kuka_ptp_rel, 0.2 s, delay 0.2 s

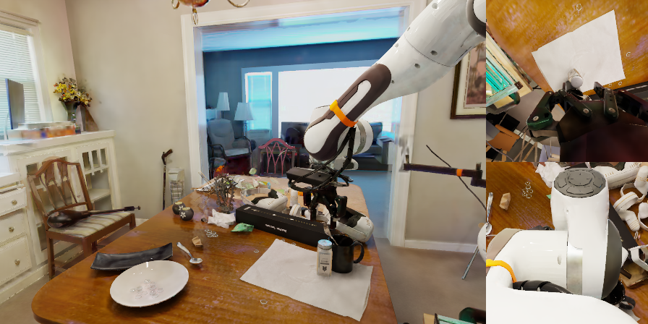R joints -37 -5 1 -139 -1 135 80, 383 -281 180, -1 0 -100, 90 -43 -1, 68. Camera 225 542 535, 45 -87 -20, -89 -46 -1

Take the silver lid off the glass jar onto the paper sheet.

PTP_REL {A1 -0.10, A2 1.69, A3 -0.17, A4 -0.30, A5 -0.10, A6 2.03, A7 -0.23}
GRIP(68.1)
